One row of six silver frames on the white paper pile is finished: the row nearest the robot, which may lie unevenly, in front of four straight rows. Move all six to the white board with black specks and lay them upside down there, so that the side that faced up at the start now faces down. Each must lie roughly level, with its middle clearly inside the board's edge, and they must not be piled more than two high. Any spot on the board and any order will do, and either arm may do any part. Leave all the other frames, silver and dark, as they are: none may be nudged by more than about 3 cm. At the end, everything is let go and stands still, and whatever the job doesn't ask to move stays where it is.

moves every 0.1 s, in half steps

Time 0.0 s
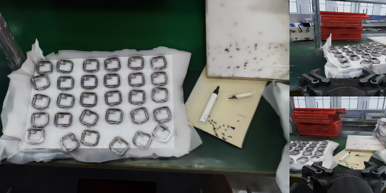C564 R543714298494526596600499507103e546695134 L408719305531526591595498469104e415702152

L514492521491494502468
L527486540485488503468
L559488575483486505470e474526560
L571518597476482506487e473540595
L575528594476486506494
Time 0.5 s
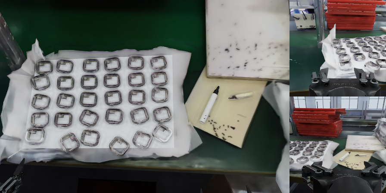C564 R543714298494526596600499507103e546695134 L417722321516544588599498484066e409707165

L562536588476484506500
L536540558478486508500
L517552536473484511500e343442626
L509540516482492509500e415462581
L501510506495500505500
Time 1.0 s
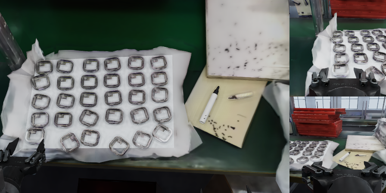C564 R543714298494526596600499507103e546695134 L424729332505557582600500494065e382701189

L500506498
hold
hold
R501500504 L498510508
R503498507 L499520516500502500500
R505498515e552502516 L499530524500504500500e463476532
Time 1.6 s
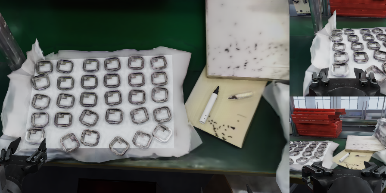C564 R543714298494526596600499507103e546695135 L424731333506557582600499493065e381701190

R508498524e564504525 L499534528500504502500e455470540
R508496532495502507500 L493526523
R509494538490506518500 L499520514
R509484549489510526500e506540564 L500512510e475480522
R508480553486514532500e505544578 L501508506e469472524
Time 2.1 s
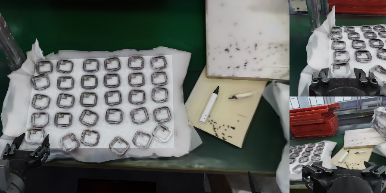C564 R546713308495534594599516500103e554702148 L425737339507557582600499492065e374695198

R501476557483514535500 L495502503500500502471
R496470562482516541500 L500502500500500500471
R495466566481518543500e564524622 L500502498500502500480e477478512
R491470566480516541500e589510627 L501504496500502500487e471472515
R488472563476516540460e545510635 L497490495500500502487
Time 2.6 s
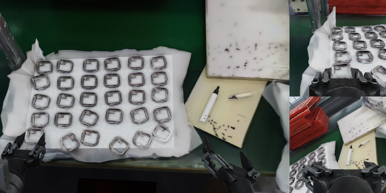C564 R544709321493548587586548481103e560710173 L424736339507557582600500491049e369691200

R483466564478516541460 L499478494498500500487
R478466563480516541468 L515446497500504492490e469466514
R476470561479516543487e468500624 L529424499501506486490e461456521
R474470558479516545500e490486614 L562410516505512474490
R477472557477518542500 L593416524503518462490
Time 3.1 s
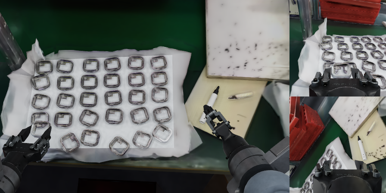C564 R537701337482562576553571455061e553711208 L434722339522556580598485484049e366687205

R469472555477518542500 L610426534502518458490
R465474554479516545500e497470591 L616434541501518455490e512500562
R466476550479516545500e516466576 L622448542501520455490e517500569
R473482546476518540500 L617456547502518458490
R463482544476516542500 L623466546499518455490
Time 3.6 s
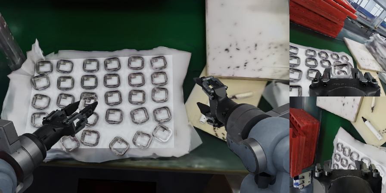C564 R527694349466566567513574434061e549704230 L468705349557538573578447466049e376692219

R463484542477516544500e529464550 L621470550499518455490
R474492538476518542500 L614474555498518457490e557512572
R471494535476516542500 L612480552498518457490e561506573
R470496529477514542500e499480528 L596484553498516457490
R477500526478516541500e504486519 L588494550496516456490
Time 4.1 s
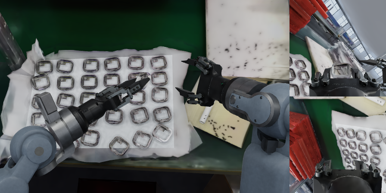C564 R518691357449562560476556421061e551697240 L501696359581507558540421453049e395698236

R486506522479516535500 L566500548497514461490
R484506517484512531500 L551502542497514463490
R488504512490508522500e516496501 L525508538497508473490
R495506507493506513500e536494495 L508512532497504483490
R506508503495502503500 L492510521499500494490e500484522
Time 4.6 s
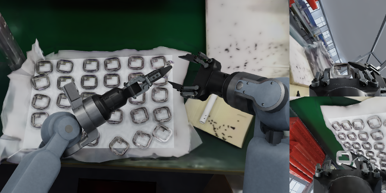C564 R515692361442557558459541418061e553696241 L514694365587484548511413451049e411697246

R500506500 L487508516e486488511
L484504511
L484502511
L484502511
L484502511
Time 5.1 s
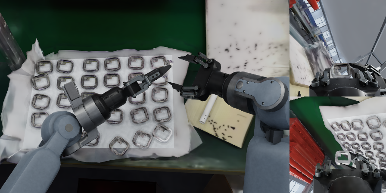C564 R515692361441557557459540418061e553696241 L513695366586485548512413452049e410696248

L490502508
L495502503
L495502503
L498500502
hold
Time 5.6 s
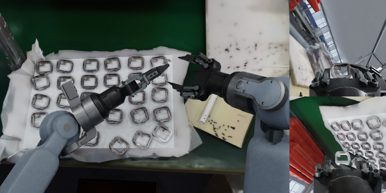C564 R515693361441557557459540418061e553696241 L513695366586485549512413452049e409696248

hold
R495506505
R488512512
R480516519e520494500
R477520522e528492501
R491520517
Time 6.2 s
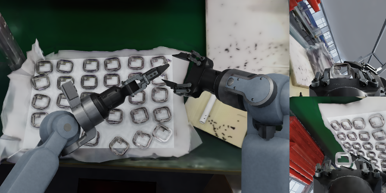C564 R512696364441557557459540418061e556694242 L513695366586485549512413452049e409696248

R490514510 Le486490508
R493506507e523494498 Le484488507
R493504505e529492497
R503504505500502498469
R500500502500502500469
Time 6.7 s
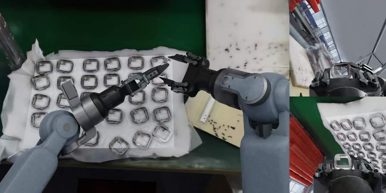C564 R510697365441557557459540418047e559693242 L512695367586485549513414451050e408694249

R500500502500500500479
R500500502500500500488
R498500502500500500488e511496498 L500500500500500500516
R500500502502500500488e513496498 L500500500500500500516e489492506
R500500500 L500500500500500500513e489490506
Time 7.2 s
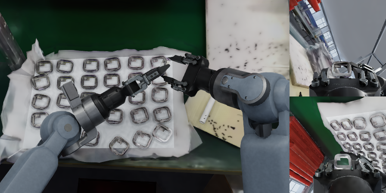C564 R510697366441557557459540418043e561693242 L513695366586485549512413452062e407694249

L496498501
R509504498 L486496499
R517506495 L476496497
R539514499505494485490 L452500487502500509500
R554522504510486471490 L438502476507504516500
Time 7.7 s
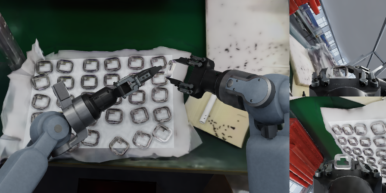C564 R516699365444560557465545418043e564691242 L506695365587488548516415450065e400692247

R569528524517478456490 L419510466515506527500
R574534537521472443490 L413518455518508534500
R573536553524470438490 L407528445517508536500
R571538563524468438490 L408532439517508538500
R569544566522468437490 L409540435517510538500
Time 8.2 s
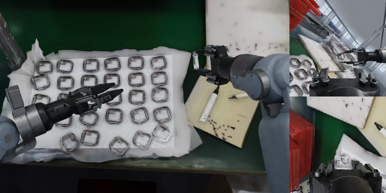C564 R534708378465573559519567429043e573680248 L481701353590510542538434435065e376682239

R568544568522470437490 L411540436519510536500
R562546569522468437490 L410546438519508538500
R560550571522468437490 L413550436517508538500
R556554568522470439490 L418550437517510536500
R549558562522468439490 L422556438517510536500
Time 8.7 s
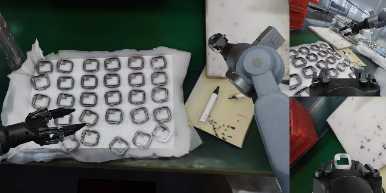C564 R550718398490571570574552458043e573670255 L456714338585535540551465422065e359668227

R541562553522468437490 L431556444517508538500
R538562544520470437490 L441556448517508538500
R524558531520470441490 L461550460516508534500e479476470
R519552520521472443490 L472552468514508531500e488486477
R513542507514480458490 L491536482512506523500
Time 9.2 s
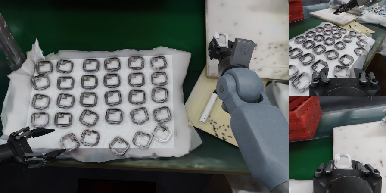C564 R557730408505556583599508489043e570667259 L443727330572555542553496415065e352661219

R503538496507486473490 L502524492507504516500
R502516498504492489490 L507514493501502506500
R501512496 L507504495
R502506498 L503502494
R502504498 L503502494
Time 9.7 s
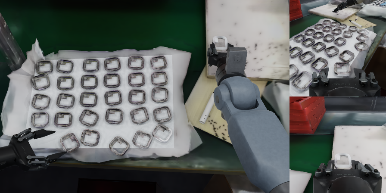C564 R557733408506553585600499494042e570668258 L444730329570558543552501415065e352661219

L501502494
hold
hold
hold
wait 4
R502506500 L507508505
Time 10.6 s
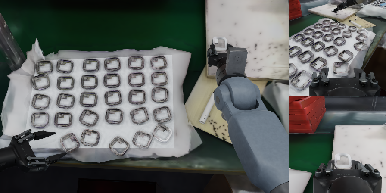C564 R557734408505553585600500494042e570668258 L444730329570558542552500415065e352661219

R502512500 L515516509500502500500
R502522498 L522526510
R498528498 L524530513500502500500
R499526496 L520524512
R501520496 L512518511
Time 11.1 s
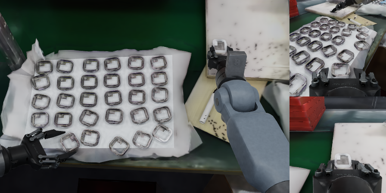C564 R557738408505553585600500494042e568669259 L449735331571557541551500414065e356665223

R500512498 L505510507
R498512498 L504508503
R498510500500500498514 L500504502500500500471
R498508498500500500512 L500502502500500500471
R496508497498500500509 L498502502500500500480
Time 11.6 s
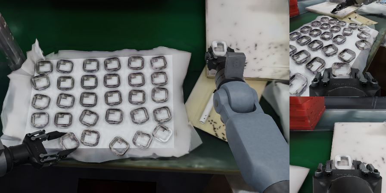C564 R557739408505553585600500494052e567670259 L449737332570558542551500414049e356666223

R498506498 L498502500500502500488
R498494498 L493492503500502500487
R498482498 L489482506500500500487
R493456493496506511500 L485456513497498493490
R488438488491510523500 L488432520494496487490
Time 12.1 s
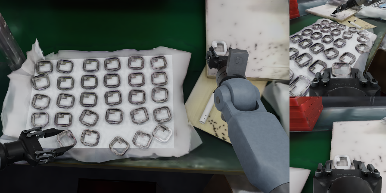C564 R557735406506556582599505490053e570669258 L448730333573556540550496414049e356666224

R472416476488518540500 L513418537488494477490
R463408462481526553500 L540416545484492468490
R447406449480528561500 L572424551483492462490e543550539
R442412440479530565500 L584438551481492462490e555558543
R440422431477530565508 L598448550479490459490
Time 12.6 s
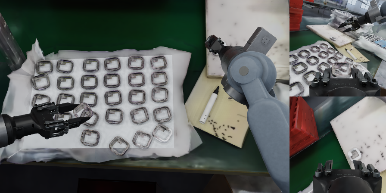C564 R548714393492571570578548459054e577670253 L464711344585537538550467420049e365673232

R440426429477530565508 L598454552479490461490
R439430427477532565505 L603458548479492461490
R437436425477532565500 L602464550479490461490
R433444426477530565500 L601472548479490461490
R435450426477530565500 L601474544479492459490
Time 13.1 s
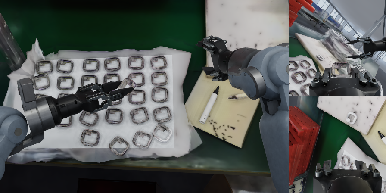C564 R532698373467574559522567429060e575678248 L492700356591511540538436433049e385687243

R436458432475532564500 L590478542479490461490
R437466439475532564500 L579484542479490461490e581530524
R444478452478530561500 L567490533479490461490e572524516
R450488464478528559500e470550466 L555498529480492466490
R463498483483520544500e472536476 L535502519485494475490
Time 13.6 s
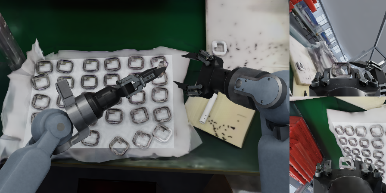C564 R518692361445561557467546418060e568690241 L511695365588488547516416448049e405694248

R478506496490514529500 L519504516489496484490
R488504500495508515500 L504504509496496491490
R496504499
hold
hold
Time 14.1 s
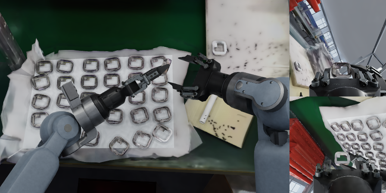C564 R515693361442557557459540418060e565693239 L513695366586485549513414451049e409696248

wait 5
R495506505
R489512512
R482518517
R480522521
R483518515 Le488490508
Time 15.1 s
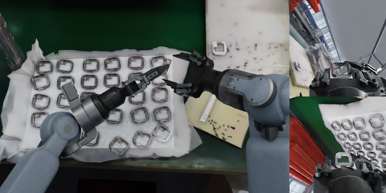C564 R512695364442557558458540418060e562693241 L513695366586484549512413452049e409696248

R488514510 Le486488509
R495508507
R495506503
R498504502500498500469
R498504502500498500469
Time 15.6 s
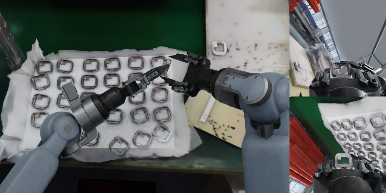C564 R511697365441557557459540418047e561693242 L513695366586485549512413451049e408695249

R498504502500500500479
R500502502500500500488
R502502502500500500488 L500500500500502500517
R502502502500500500488 L500500500500502500517e491490506
L500500500500500500513e489492506
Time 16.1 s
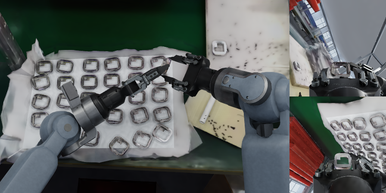C564 R511697366441557557459539418043e561692242 L513695366586484549512413452061e407694250

hold
R509504498 L490498498
R519508496 L480496496
R545518499505494485490 L460498488500496510500
R564526504510486471490 L447502478500492520500
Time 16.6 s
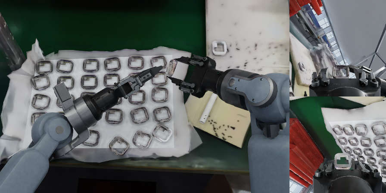C564 R517699366443560557465545418043e565691242 L506696365585490551519414452065e400693246

R580528520517478454490 L436502461503490529500
R589532534521472443490 L437508447503488535500
R592536549522470439490 L435516436503486539500
R595540557522470437490 L438520429502486541500
R592542561522470437490 L441526425504486542500
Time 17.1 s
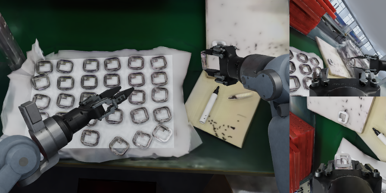C564 R540707378464572559519568429043e575679247 L486703353575520564556429456065e378688232

R590544562522470437490 L443530426505488540500
R587546566522470437490 L447540427503488539500e450478441
R585550565522470437490 L447546429500486541500e459482447
R582554563521470435490 L453550428500486541500
R578558560521470435490 L454548432500488541500
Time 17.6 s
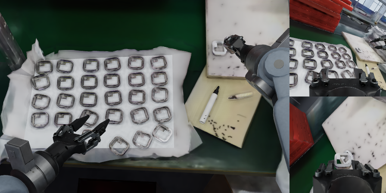C564 R561718396490570570574552458043e578669253 L469714338551544574585460466065e366683219

R567558554520468437490 L463556438498488540500
R558562546520470437490 L465558448500486541500
R544558533522472439490 L479556461501486539500
R529558520519472443490 L491554472499488536500
R517544509514480458490 L503538486497492526500
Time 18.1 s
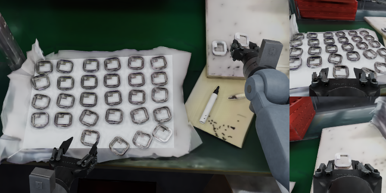C564 R572730407504556583599508490043e576666256 L460727330521556580598495478065e368686218

R508536500510488471490 L507526495497494516500
R502516498505494487490 L504516499498498508500
R498510498 L507514495
L503508496
L503508494
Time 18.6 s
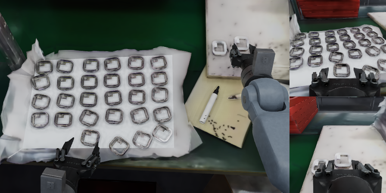C564 R573733407506553585600499494043e575667256 L460729330516557581598500481065e371689220

L505508493
L505508493
L503506496
hold
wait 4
R500506500 L500508508
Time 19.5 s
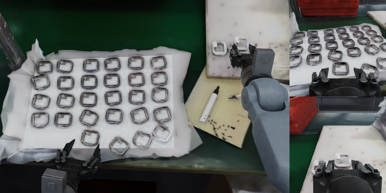C564 R573734407506553585600500494043e575667256 L461730330516557580598500480065e372689221

R500514500 L503518517
R500520500 L506526524
R502526498 L507528528
R503524496 L504522523
R505518497 L501516516
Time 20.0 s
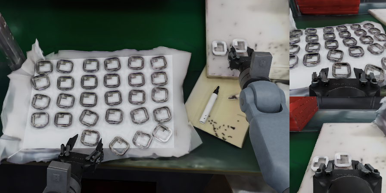C564 R573738407505553585600500494043e572668257 L461736335516558580598500480065e374690223

R502512498 L502510509e499494514
R500510498 L503506505e497490514
R500508498500500500514 L499500504500500500471
R500506498500500500512 L498502502500500500471
R502504498500500500509 L498500502500500500480
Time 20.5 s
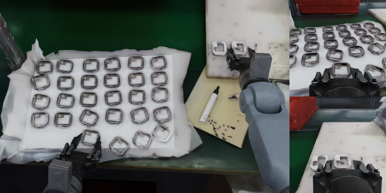C564 R573739407505553585600500494052e571668257 L462737336517557580598500480049e374689225

R500504498 L498500502500500500487
R501492496 L497492504500500500487
R499480496 L495482507500500500487
R492452490496506509500 L499458516501502494490
R480432486492510521500 L504440521501504486490
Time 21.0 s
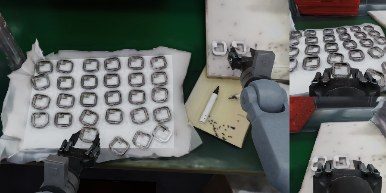C564 R573734404506556583599504490053e576668255 L462732338520558579598496479049e373687226

R458410474488518540500 L519426530501510472490e476468510
R444404461481526555500 L532420537499514463490e476470510
R426402449480526561500 L542420545500514459490
R422408440480528563500 L556426548500516457490
R419418433479530565507 L564442547498516457490
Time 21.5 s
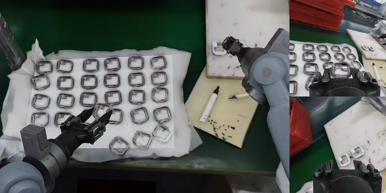C564 R558713391493571570578548459054e582669250 L475713347550546573586462465049e371683229

R416424431477532565507 L570444548499514455490
R412432430477532565505 L574454547499514455490
R408434429479530565500 L576460547496514456490
R414444428477530565500 L574466547496514456490
R414448430477532565500 L574468547498514457490
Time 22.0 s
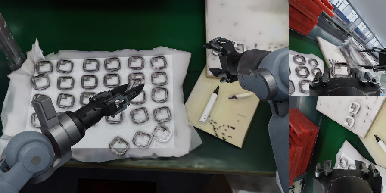C564 R536698372467574559522566429060e577678246 L496700357575520563556431455049e384689238

R418458439477532565500 L567480544496514456490
R419466444477530565500 L563484541496516456490
R433480456478530561500e475544471 L548494538496514458490e581522532
R441488468478530559500e467546469 L539500532495512460490e581516532
R462498486483522544500 L522506525496508471490
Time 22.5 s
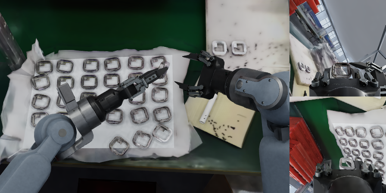C564 R518692361445561557467546418060e570690240 L511694364586489550518415451049e402694247

R474504497490514531500 L512508521495506483490
R491502502495508513500 L506506511498504491490
L504502503
hold
hold
